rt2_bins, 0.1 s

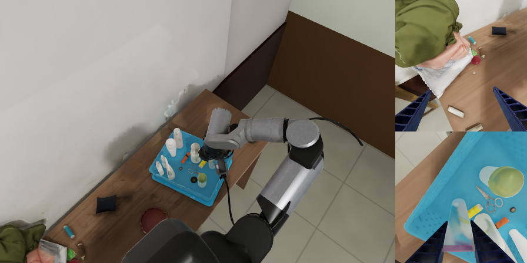R 297 -392 87, 0 0 -100, 51 86 0, 39. L 245 402 204, 73 -35 -59, -43 -90 0, 103. Camera 25 -61 1063, 37 -34 -87, -70 -71 -2

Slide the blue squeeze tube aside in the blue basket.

0 128 128 128 128 128 127 174 128 128 128 128 128 128 0
